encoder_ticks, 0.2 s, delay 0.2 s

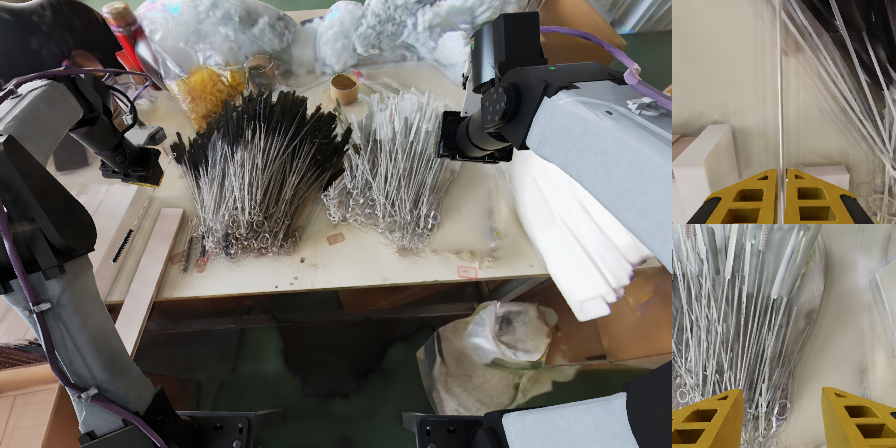R joints 5 96 80 -40 8 10, 434 -216 188, 57 -9 -82, -14 -99 1, 39. L joints 21 139 125 -70 3 26, 465 397 65, 11 -2 -99, -9 -100 1, 1. Camera 62 -23 570, 50 4 -87, 1 -100 -4
2105,3137,2960,1597,2135,2167,39,2284,3629,3469,1247,2085,2340,1

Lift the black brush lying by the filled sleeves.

2105,3137,2960,1597,2135,2167,40,2289,3558,3452,1225,2085,2299,0
